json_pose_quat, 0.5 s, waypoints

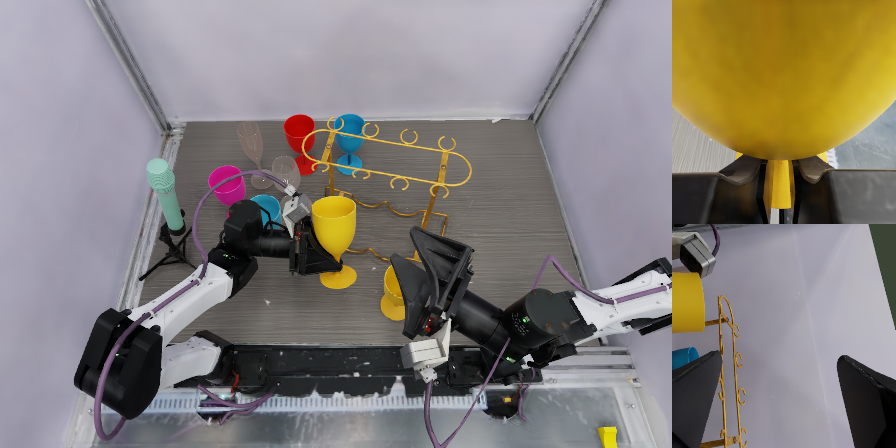R 87 -67 429, 51 85 15, -1 -17 99, 86. L 169 40 217, -6 -100 -7, -87 2 49, 9. Camera -170 25 965, 50 2 -87, -1 -100 -2
{"right": {"position": [0.087, -0.067, 0.429], "rotation": [0.172, 0.200, 0.620, 0.738], "gripper": 0.086}, "left": {"position": [0.169, 0.040, 0.217], "rotation": [0.599, 0.620, -0.388, 0.325], "gripper": 0.009}}

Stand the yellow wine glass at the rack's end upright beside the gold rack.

{"right": {"position": [0.094, -0.072, 0.436], "rotation": [0.194, 0.248, 0.602, 0.733], "gripper": 0.087}, "left": {"position": [0.182, 0.028, 0.140], "rotation": [0.534, 0.576, -0.455, 0.420], "gripper": 0.000}}
